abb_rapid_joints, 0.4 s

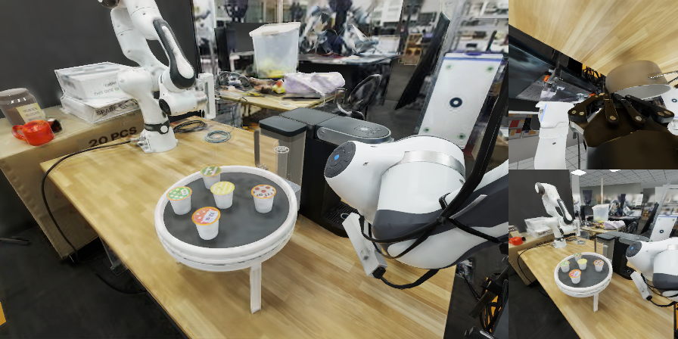R joints 83 38 -53 -136 10 117 143, 318 66 103, -41 -58 -70, 81 -59 3, 6. Camera 261 584 527, 69 -52 -50, -61 -79 -2
MoveAbsJ [83.4,38.2,-53.1,-135.7,9.9,117.2,143.1], vmax, fine, tool0;
g_MoveTo 6.4;

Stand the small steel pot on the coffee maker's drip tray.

MoveAbsJ [87.0,40.4,-54.9,-139.9,-0.6,132.1,134.0], vmax, fine, tool0;
g_MoveTo 0.2;
